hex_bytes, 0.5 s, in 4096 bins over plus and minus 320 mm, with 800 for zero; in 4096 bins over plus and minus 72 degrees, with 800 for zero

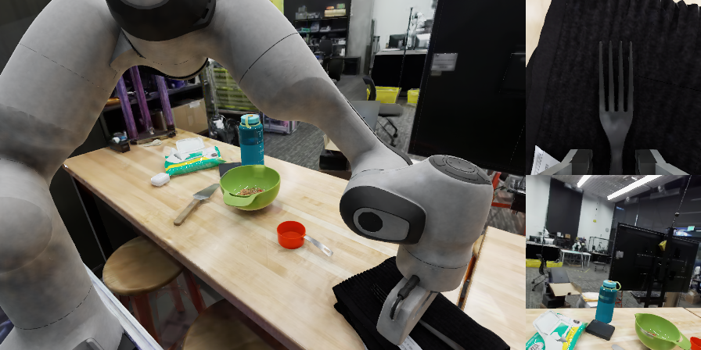R 238 443 309, 0 100 0, 76 0 65, 30. Camera 488, -2 46 89, 100 4 0

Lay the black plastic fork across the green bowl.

8007FE8028008008009DD
